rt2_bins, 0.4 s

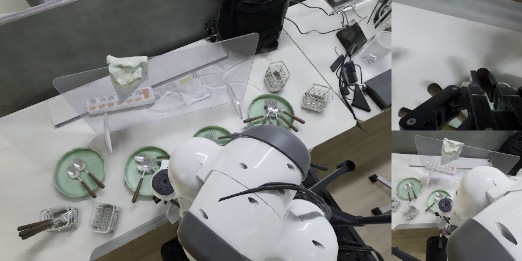R 320 196 47, 10 2 -99, -20 98 0, 15. Camera 138 173 1039, 34 -17 -92, -45 -89 0

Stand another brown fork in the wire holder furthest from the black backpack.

0 128 128 135 128 129 128 255
